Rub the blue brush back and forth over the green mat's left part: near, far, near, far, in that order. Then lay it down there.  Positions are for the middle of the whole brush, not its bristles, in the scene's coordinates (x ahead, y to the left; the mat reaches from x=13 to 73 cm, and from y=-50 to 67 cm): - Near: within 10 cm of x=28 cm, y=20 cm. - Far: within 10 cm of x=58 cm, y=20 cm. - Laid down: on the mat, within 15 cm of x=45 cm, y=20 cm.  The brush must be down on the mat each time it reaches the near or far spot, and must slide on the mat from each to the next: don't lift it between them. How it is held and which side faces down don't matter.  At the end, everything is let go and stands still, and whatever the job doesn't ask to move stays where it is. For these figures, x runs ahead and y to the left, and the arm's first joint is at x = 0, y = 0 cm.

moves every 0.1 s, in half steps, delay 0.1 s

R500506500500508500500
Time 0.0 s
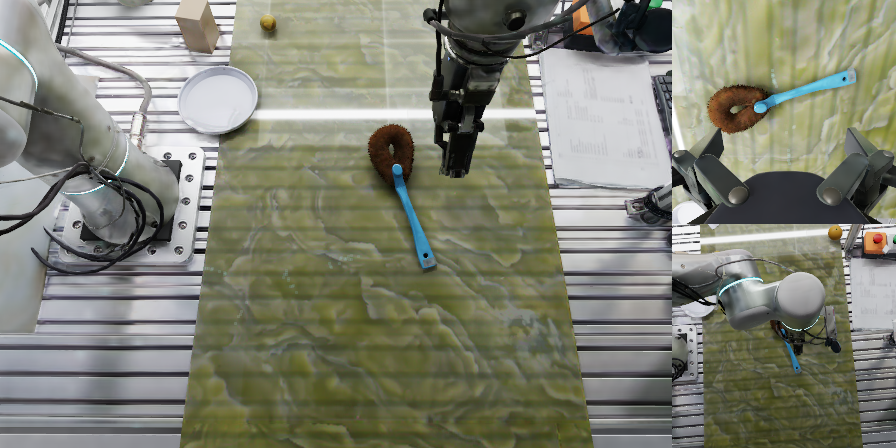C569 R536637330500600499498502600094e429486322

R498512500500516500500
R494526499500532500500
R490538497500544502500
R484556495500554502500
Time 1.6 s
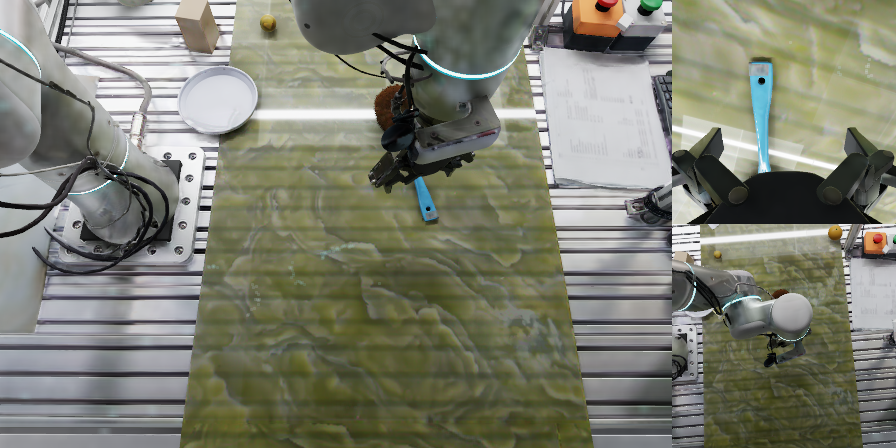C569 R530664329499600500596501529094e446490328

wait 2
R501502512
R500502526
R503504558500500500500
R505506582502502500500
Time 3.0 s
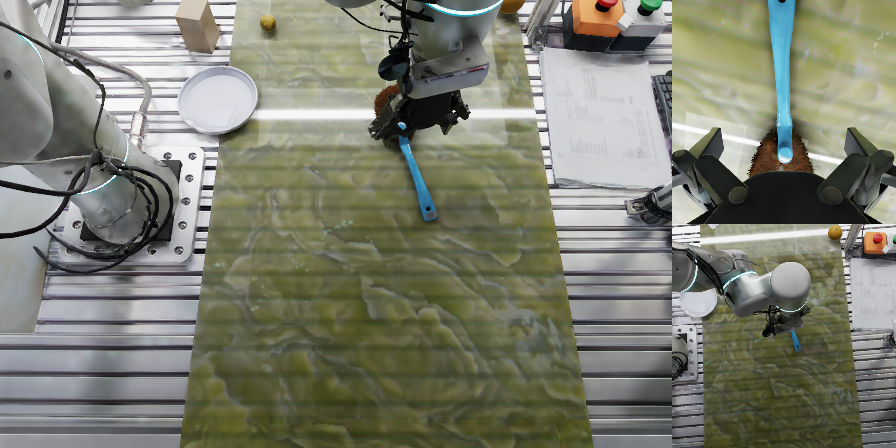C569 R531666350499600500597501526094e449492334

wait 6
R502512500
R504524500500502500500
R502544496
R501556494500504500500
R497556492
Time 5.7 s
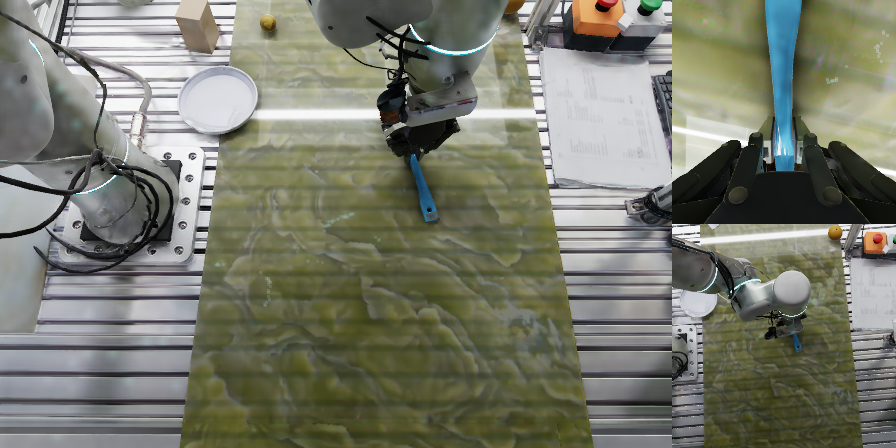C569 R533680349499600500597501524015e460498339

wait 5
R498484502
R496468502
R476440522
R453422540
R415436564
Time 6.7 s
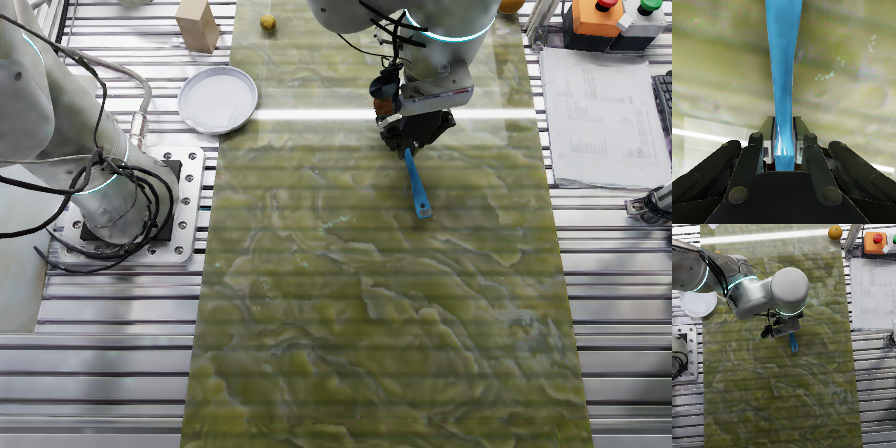C569 R528673350498600500597502522015e454494337

R390456574
R370480573479494494490
R370492572459494490490
R373506569451488490490
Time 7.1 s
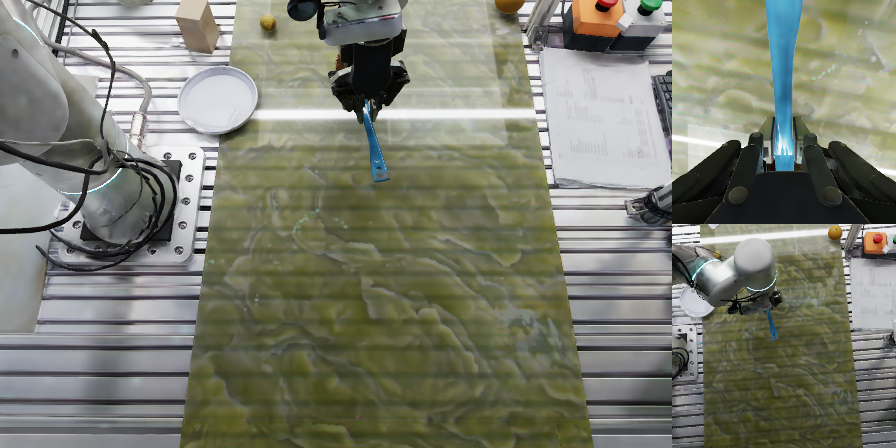C569 R508665363501599490598500519015e437488336

R390512556451490490490
R422522553467490493490
R445532555482490498490
R470532529492496499490
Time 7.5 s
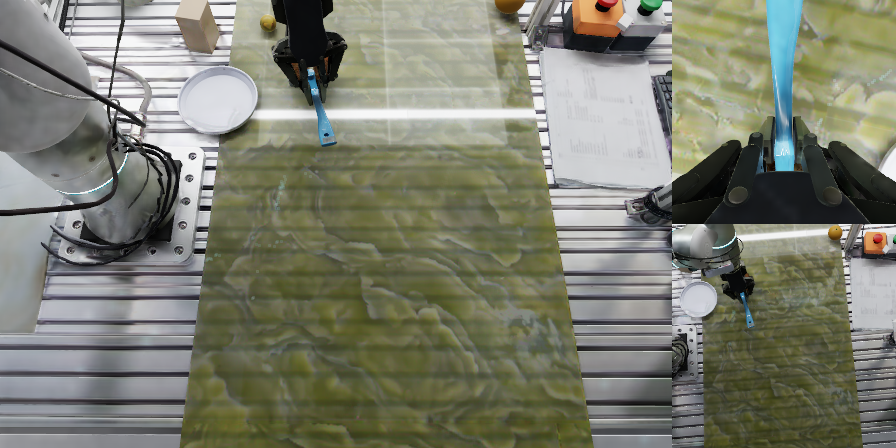C569 R489668372508592462598501521015e435488346

R490528519
R499514508
R500506502
hold
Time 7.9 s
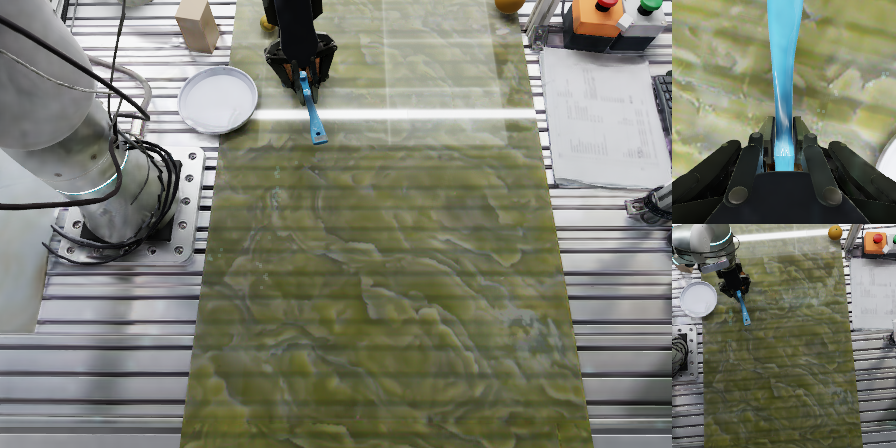C569 R486672375508591460597501523015e438490352

hold
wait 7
R514500501
R526502500
R560502499
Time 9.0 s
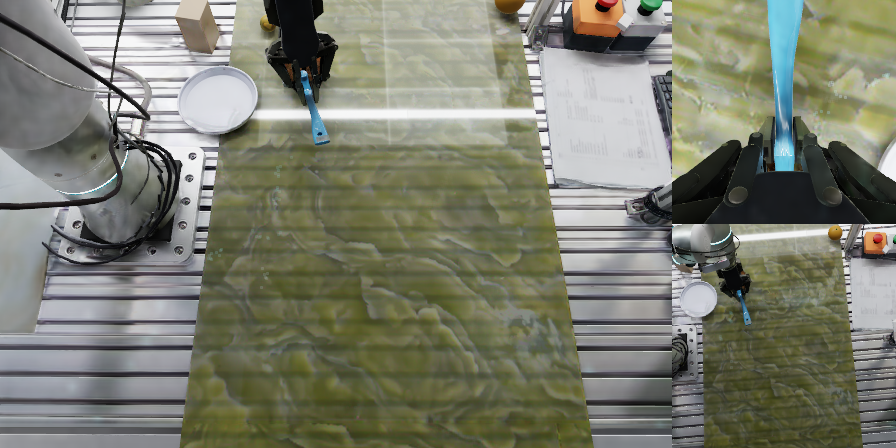C569 R487673375509591460597501524015e439491353

R586502497
R618500498
R638500498
R654500499e554534540
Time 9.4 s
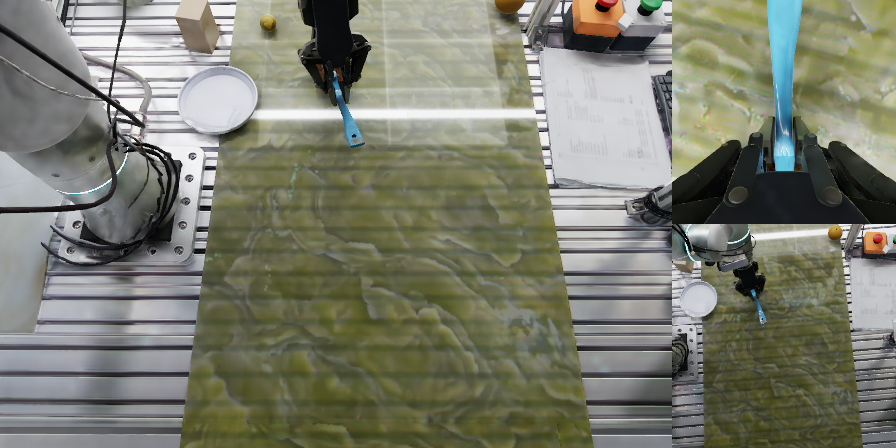C569 R507673375509591460597502525015e446495358

R662500498e558540541
R660500498
R657498500
R635498502
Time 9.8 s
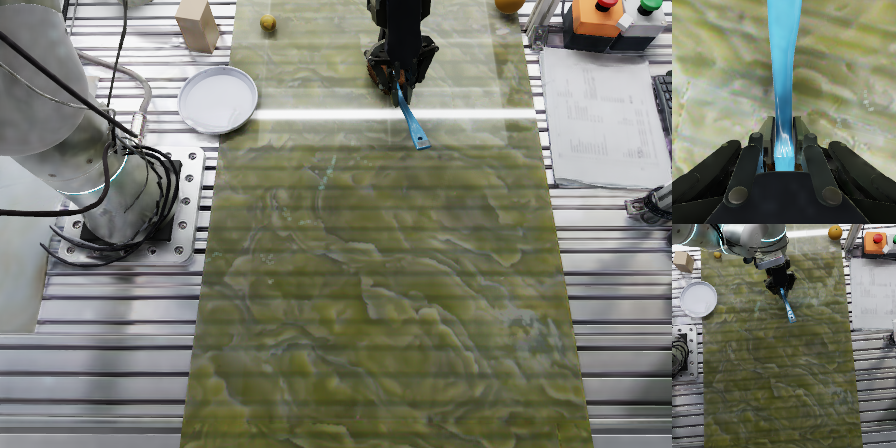C569 R532674375508591460597502525015e455501363

R619498504
R583500503
R558500501
R514502501
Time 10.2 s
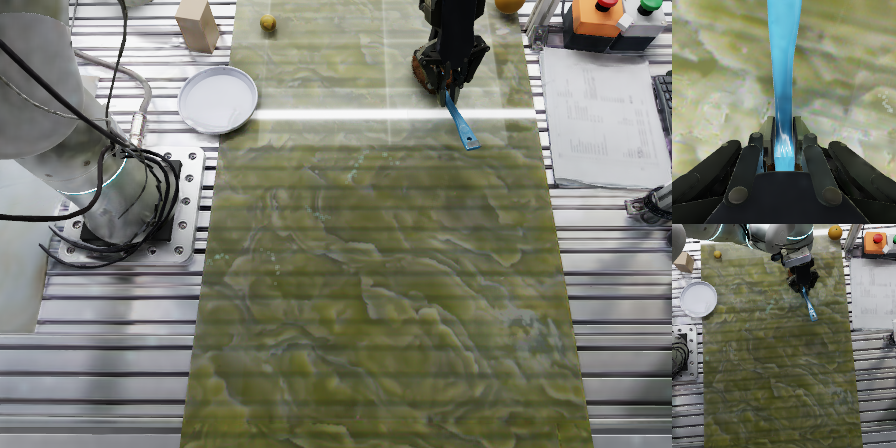C569 R551674375509591460597501524015e464508366

R486502499
R442502497
R411502498
R379502496
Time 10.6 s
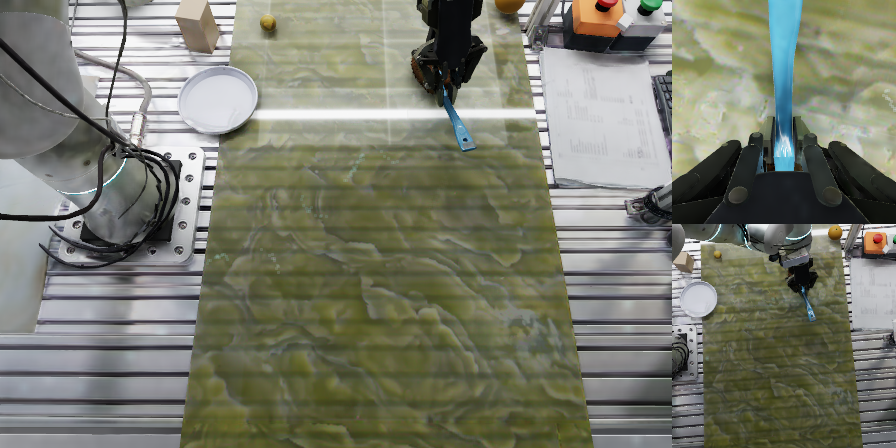C569 R547675376509591461598500522015e462507366

R361502496
R343502494
R337502492
R339504492498496504490
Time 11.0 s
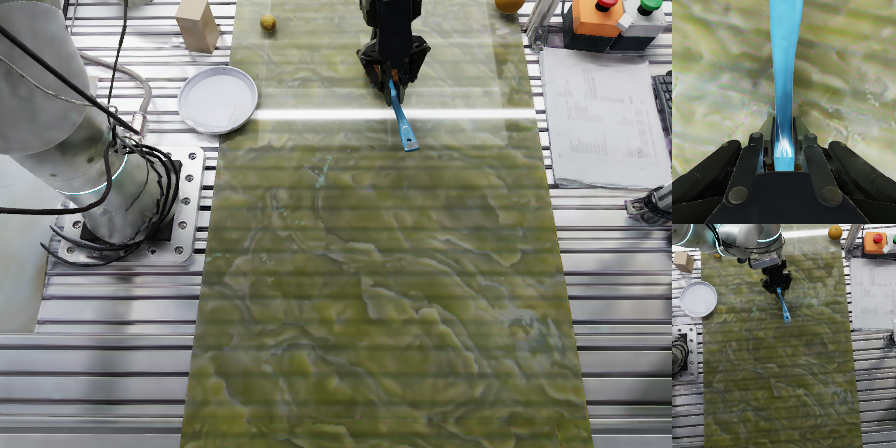C569 R518675376509592461598499521015e450499362

R347504491498496504490
R367502493
R385502494e451478488
R421500495e462486497
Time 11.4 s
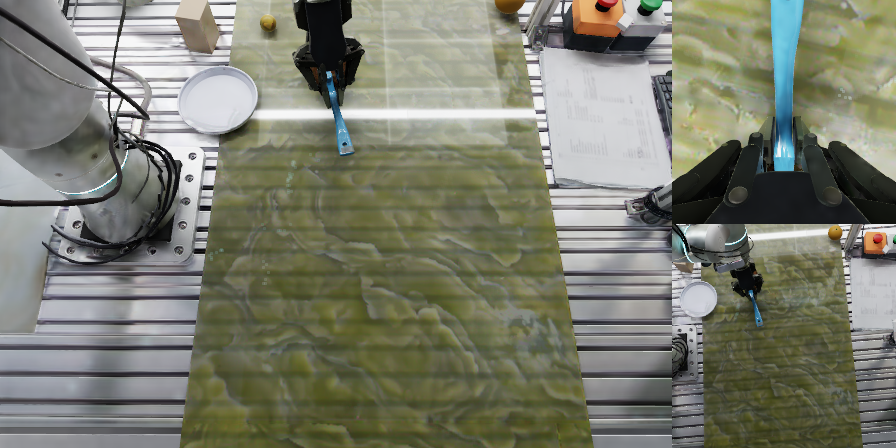C569 R492676376508592461598501522015e441494359

R449500494
R491500493
R518498496
R558500497
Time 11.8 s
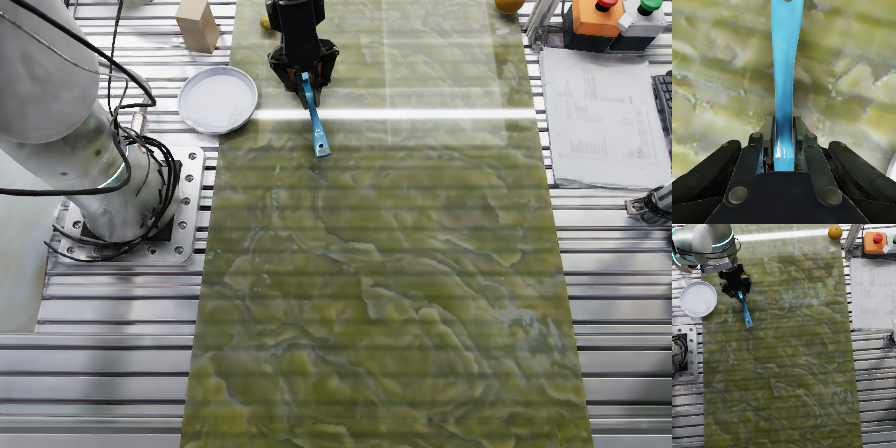C569 R488676376508591460597501524015e439493360

R588500498
R620500498
R638500498e543530538
R654500499e552538540
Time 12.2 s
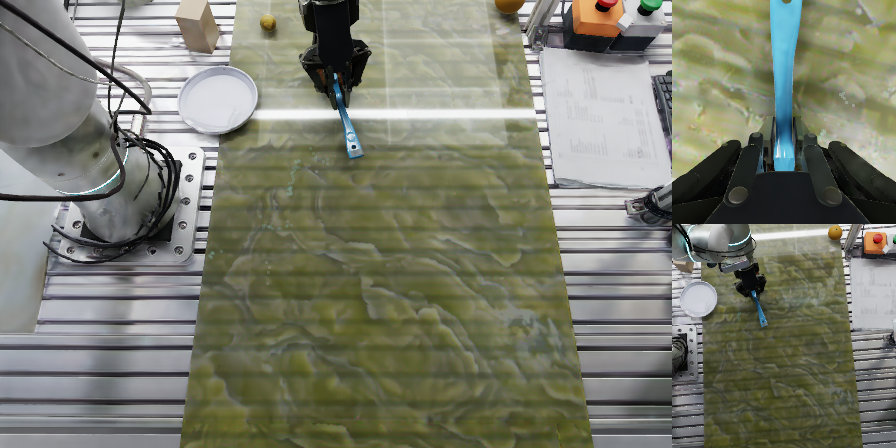C569 R507677375508591460597503525015e445497364

R662500498500504496490
R661500500502504496490
R653500501502504498490
R635500500
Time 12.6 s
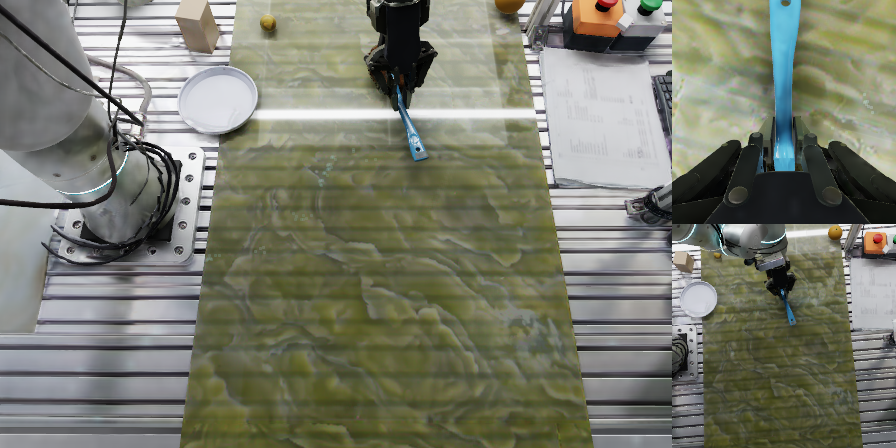C569 R532677375508591460597502525015e454503369

R619498506502504496490
R583498505
R556500503
R514500499
